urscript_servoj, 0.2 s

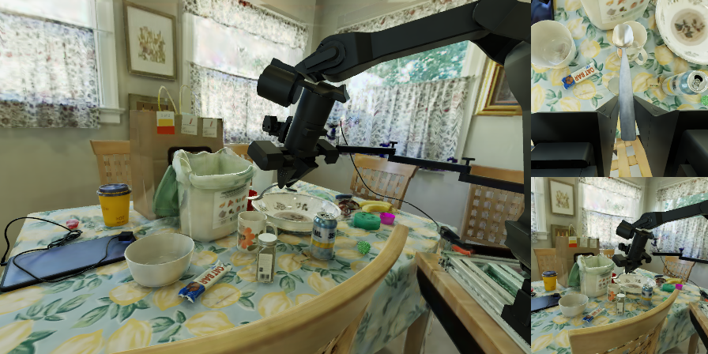R joints -13 104 90 -56 15 30, 393 -136 240, 26 -32 -91, -73 -69 4, 14. Camera 365 348 356, 14 -97 -21, -99 -16 7
servoj([-0.2304, 1.8152, 1.5652, -0.9820, 0.2552, 0.5297])
rq_move(214)

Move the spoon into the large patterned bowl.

servoj([-0.2801, 1.8416, 1.5511, -0.9162, 0.2435, 0.4959])
rq_move(230)
